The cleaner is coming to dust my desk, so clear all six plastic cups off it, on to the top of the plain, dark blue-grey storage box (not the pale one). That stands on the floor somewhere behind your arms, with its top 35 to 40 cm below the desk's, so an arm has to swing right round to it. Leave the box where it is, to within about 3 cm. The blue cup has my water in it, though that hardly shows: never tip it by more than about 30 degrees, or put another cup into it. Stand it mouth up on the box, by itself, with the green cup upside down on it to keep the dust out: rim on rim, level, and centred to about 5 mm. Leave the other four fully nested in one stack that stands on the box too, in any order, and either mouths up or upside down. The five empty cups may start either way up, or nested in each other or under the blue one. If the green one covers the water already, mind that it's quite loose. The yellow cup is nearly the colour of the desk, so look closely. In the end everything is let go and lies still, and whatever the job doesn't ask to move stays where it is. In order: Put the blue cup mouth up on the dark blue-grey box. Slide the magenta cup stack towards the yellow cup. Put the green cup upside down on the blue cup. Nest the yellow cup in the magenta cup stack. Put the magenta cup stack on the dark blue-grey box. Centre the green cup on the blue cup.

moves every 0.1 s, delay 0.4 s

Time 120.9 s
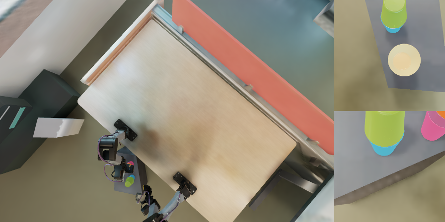C588 R452866089440576523523489597083 L418829144494586449400499509093

R486474494496504510500
R485474493496504510500
R485474493496504510500
R485474493496504510500
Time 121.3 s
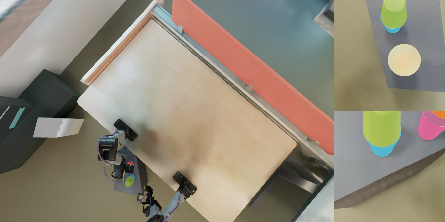C588 R454865089438574525526489596083 L418829144494586449400499509093

R487477493497503509500
R491485495498502506500
R497495498
hold
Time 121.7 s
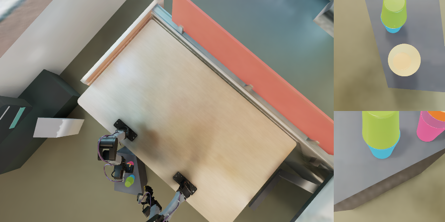C588 R453863088437573526528491595083 L418829144494586449400499509093

hold
R501502500
R501502500
R501502500
